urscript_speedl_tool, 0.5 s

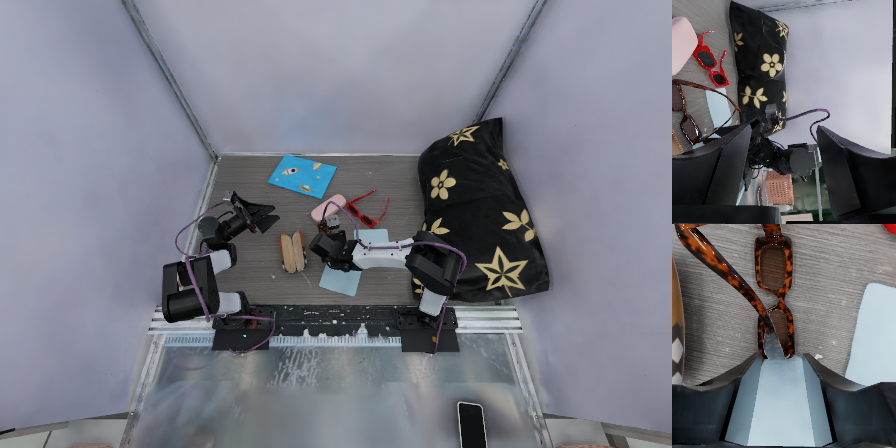R -22 904 415, -15 69 70, 97 -1 22, 45. L -215 732 468, 77 -7 63, 1 -99 -12, 72. Camera 954, -1 87 50, 100 1 0

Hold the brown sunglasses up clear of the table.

speedl(in_tool([0.000, 0.001, 0.002, 0.00, -0.02, 0.00]), a=5) # right
rq_move(125) # right
speedl(in_tool([0.000, 0.000, 0.000, 0.00, 0.00, 0.00]), a=5) # left
rq_move(50) # left
